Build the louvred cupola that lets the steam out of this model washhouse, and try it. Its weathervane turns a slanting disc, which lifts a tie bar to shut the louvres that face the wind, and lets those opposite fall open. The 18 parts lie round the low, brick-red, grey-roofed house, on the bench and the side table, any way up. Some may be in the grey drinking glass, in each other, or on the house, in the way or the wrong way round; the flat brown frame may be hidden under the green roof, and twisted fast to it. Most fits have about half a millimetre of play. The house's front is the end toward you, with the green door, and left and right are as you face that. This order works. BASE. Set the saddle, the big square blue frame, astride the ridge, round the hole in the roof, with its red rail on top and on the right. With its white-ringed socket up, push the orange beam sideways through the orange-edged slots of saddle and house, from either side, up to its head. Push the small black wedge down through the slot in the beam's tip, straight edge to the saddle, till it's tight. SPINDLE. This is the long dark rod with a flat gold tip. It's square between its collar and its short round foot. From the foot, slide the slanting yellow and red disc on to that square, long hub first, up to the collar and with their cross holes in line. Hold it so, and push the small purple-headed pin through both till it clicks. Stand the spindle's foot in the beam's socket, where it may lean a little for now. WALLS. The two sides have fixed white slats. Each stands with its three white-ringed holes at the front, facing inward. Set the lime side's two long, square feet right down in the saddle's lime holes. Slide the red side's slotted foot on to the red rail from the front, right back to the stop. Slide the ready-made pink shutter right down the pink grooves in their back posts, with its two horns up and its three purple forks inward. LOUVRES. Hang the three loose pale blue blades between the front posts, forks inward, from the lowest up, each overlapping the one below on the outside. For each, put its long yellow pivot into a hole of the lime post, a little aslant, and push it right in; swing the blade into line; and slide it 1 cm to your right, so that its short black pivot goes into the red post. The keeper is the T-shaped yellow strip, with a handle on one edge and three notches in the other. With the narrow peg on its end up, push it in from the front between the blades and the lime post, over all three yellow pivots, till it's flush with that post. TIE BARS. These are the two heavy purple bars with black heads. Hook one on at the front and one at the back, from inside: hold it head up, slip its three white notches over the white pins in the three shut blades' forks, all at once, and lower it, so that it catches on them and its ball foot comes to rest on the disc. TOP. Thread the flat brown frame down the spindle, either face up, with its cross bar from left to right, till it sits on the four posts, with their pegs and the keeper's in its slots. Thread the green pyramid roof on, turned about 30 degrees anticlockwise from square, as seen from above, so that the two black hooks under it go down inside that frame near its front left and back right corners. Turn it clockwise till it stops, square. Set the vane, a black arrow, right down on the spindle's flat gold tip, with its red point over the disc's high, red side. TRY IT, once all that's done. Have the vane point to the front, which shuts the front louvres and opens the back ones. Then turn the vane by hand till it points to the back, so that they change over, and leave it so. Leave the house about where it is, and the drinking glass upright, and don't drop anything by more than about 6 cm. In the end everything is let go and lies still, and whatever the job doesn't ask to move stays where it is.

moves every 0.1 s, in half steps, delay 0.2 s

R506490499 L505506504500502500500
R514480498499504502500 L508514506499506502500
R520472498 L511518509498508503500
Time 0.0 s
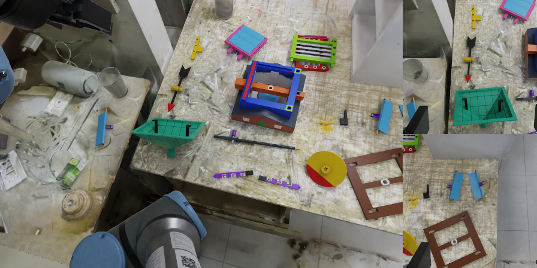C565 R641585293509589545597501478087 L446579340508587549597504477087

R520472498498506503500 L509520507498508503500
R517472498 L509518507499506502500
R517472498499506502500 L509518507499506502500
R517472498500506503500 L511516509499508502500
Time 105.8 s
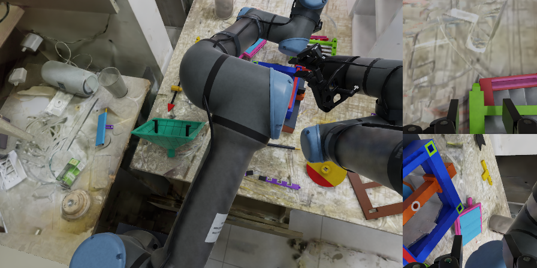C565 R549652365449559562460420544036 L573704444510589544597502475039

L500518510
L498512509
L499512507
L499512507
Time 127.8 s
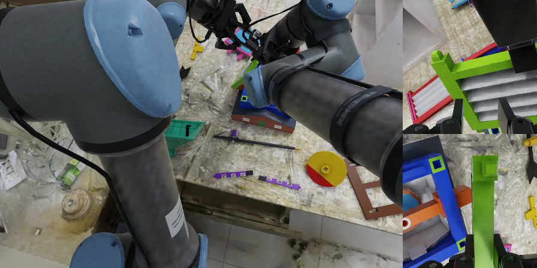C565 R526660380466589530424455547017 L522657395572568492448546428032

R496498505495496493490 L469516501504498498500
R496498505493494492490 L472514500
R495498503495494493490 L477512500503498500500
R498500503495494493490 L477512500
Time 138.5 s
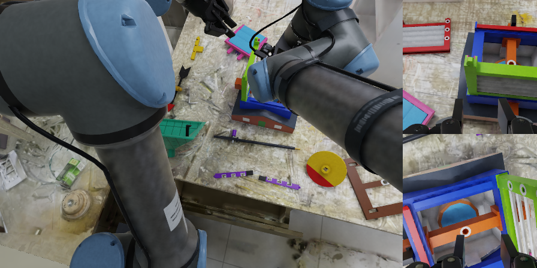C565 R539664366479597514418475551033 L511653404563577492483503401032

R522498476505510509500 L512500507491490505500
R522498476505508509500 L512500504492490504500
R522498476505510509500 L511500506492490504500
R523498477505510509500 L511500506492492504500
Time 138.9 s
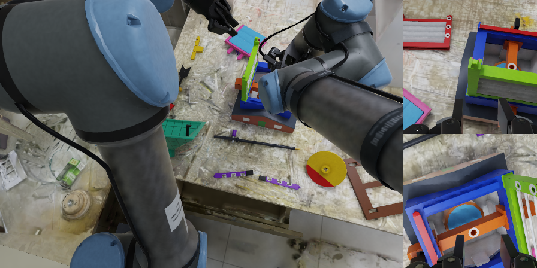C565 R542665363475595518422469555033 L513653405562578491489498401032

R515498484502508507500 L509500505492494504500
R515498484504506508500 L509500505492494504500
R518498481505506507500 L511500506492492504500
R523498477505510509500 L513502506492490504500
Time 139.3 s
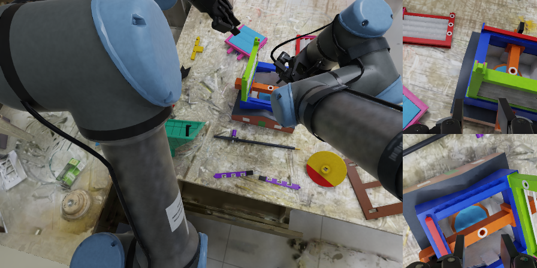C565 R545665359472594521426465558033 L514653406561579490493492401032

R522500476504510508500 L513502506492490504500
R522500476505510509500 L512502507491490505500
R522500476507508508500 L512500507491490505500
R517498482505506507500 L509500505493492505500
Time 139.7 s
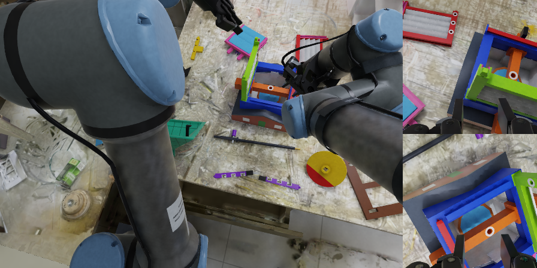C565 R549666355468591526432459561033 L516654407559580489500487401032

R515498484502506507500 L509502505495492503500
R518498481504508508500 L509502505493492505500
R523498477505510509500 L513502506492490504500
R523498477505510509500 L512502504492490504500
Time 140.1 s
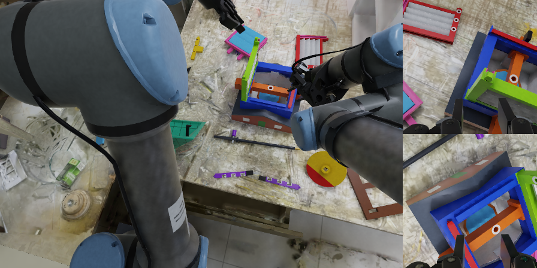C565 R552666351465589529436455563033 L517654408558581489506482402032

R522498479505510509500 L513504506492490504500
R522500476505510509500 L512502507491490505500
R517498482505506507500 L509502505493492505500
R517498482503506505500 L510502503493492505500
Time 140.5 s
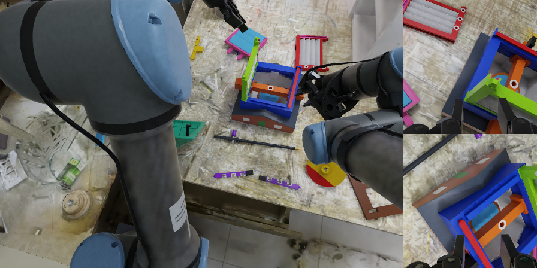C565 R556666347462586535443449565033 L519655409556582488513477404032

R517498482505506507500 L512502504495492503500
R522500476505510509500 L513502506492490504500
R522500476505510509500 L512504504492490504500
R522500476504510508500 L513504506491490505500
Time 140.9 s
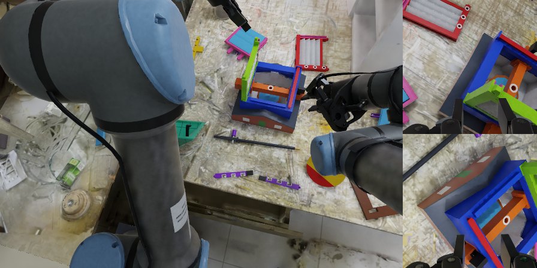C565 R559666343460583539448445566033 L521655410555583487519473406032

R522500476504508508500 L513504506492490507500
R515498484505506507500 L510502503495492503500
R515500484505506507500 L513504503493490505500
R517500482505508507500 L518506507491486505500
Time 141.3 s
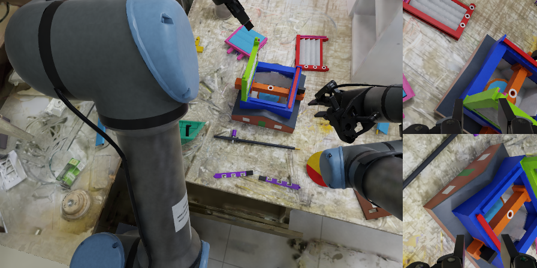C565 R563667339458580543455441567033 L523656410553584487526469409032

R523502477504510508500 L521508509487482510500
R520500478504508508500 L518508507488482508500
R513500487502504504500 L522510507487480510500
R504500495 L527512508485478509500
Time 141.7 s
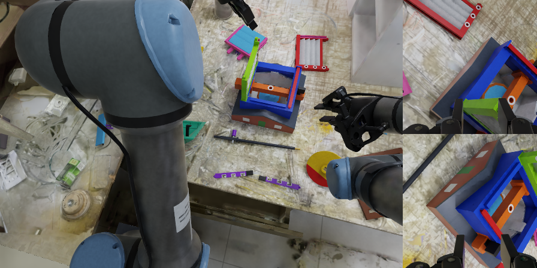C565 R567667336457577547461437567033 L526657412550585486536464414032

L528512510485478509500
L528512507485476509500
L528512507486476512500
L528512507486476512500
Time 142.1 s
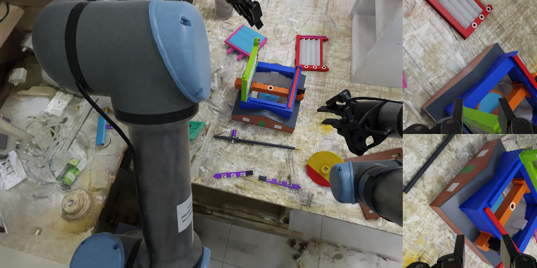C565 R567667335457577547462437567033 L530660413548587485550459424032

L527514508488478511500
L528514507487476510500
L528514507488476511500
L529514505487474510500
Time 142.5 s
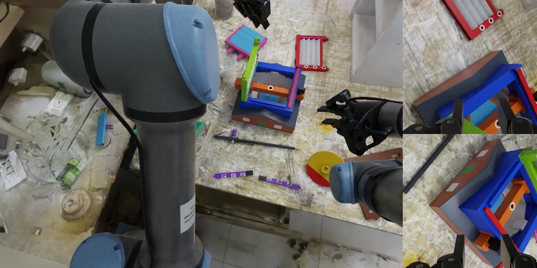C565 R567667335457577548462437567033 L535662415544589485564457436032

L529516505488476511500
L531516507488474511500
L529516505488476511500
L530516504490474510500
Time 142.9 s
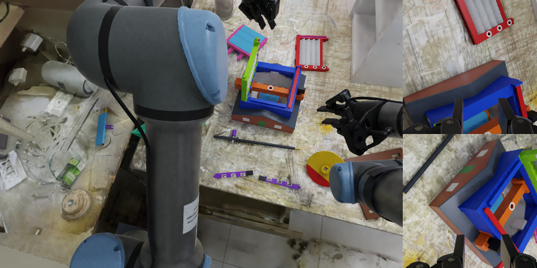C565 R567667335457577548462437567033 L540665416540590484576458451032

L529516505490476510500
L520510503494484508500
L519510502494484508500
L523512500494480508500
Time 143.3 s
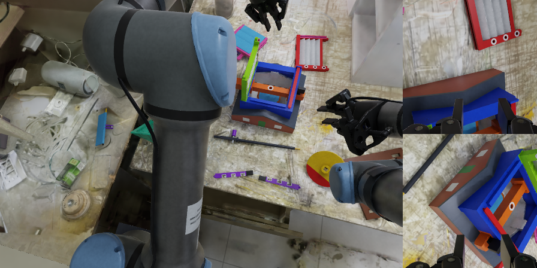C565 R567667335457577548462437567033 L545668417537592484585460466032

L530516504493474509500
L520512503495484506500
L520512503494484508500
L523514500494482508500
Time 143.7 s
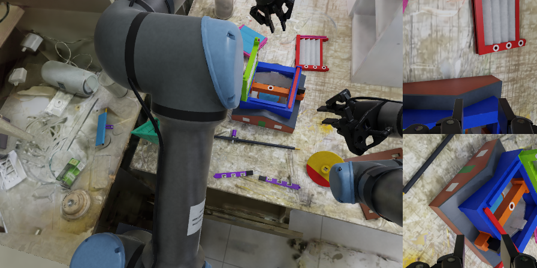C565 R567667335457577548462437567033 L549670417534593485591463479032

L530516501493474509500
L523512500495482506500
L522512502495482506500
L524514502494482508500
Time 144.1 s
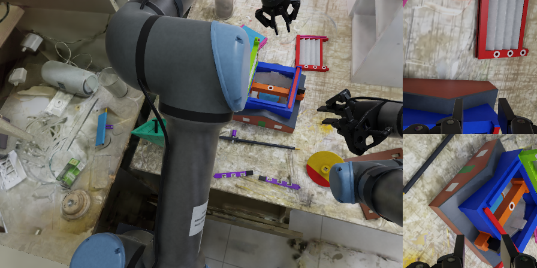C565 R567667335457577548462437567033 L553673417532594485594467492032

L528518500494476511500
L523512500497482508500
L521512499497482508500
L524512502495480506500
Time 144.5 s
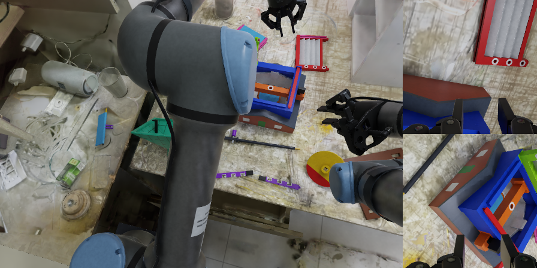C565 R567667335457577548462437567033 L557675417528595486596472505032

L528518500495476509500
L521514499497482508500
L523514500497482508500
L524514499495478506500
